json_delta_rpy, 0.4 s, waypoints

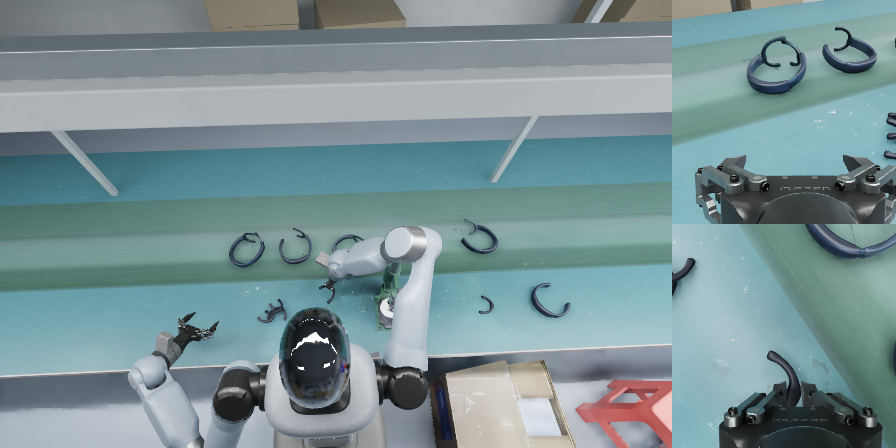R 427 -28 66, 10 16 -98, 84 -54 0, 15. L 302 461 111, 75 -29 -59, -37 -93 -2, 103. Camera -99 -34 1360, 55 -2 -84, -4 -100 0

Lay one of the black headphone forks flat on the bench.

{"right": {"position": {"x": -28.4, "y": 16.3, "z": -15.9}, "rotation": {"roll": 0.4, "pitch": 0.0, "yaw": 4.3}, "grip": 0.00}}
